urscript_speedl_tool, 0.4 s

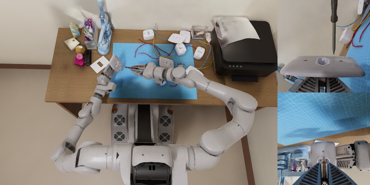R -20 1101 558, -78 49 38, -45 -3 -89, 11. L -154 1154 625, 34 -2 94, 45 88 -14, 12. Camera 1252, 2 94 34, 100 -2 0

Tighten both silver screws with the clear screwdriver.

speedl(in_tool([0.020, 0.000, 0.009, -0.01, -0.02, -0.30]), a=5) # right
rq_move(255) # right
speedl(in_tool([0.000, 0.002, 0.006, 0.00, 0.01, 0.01]), a=5) # left
rq_move(255) # left
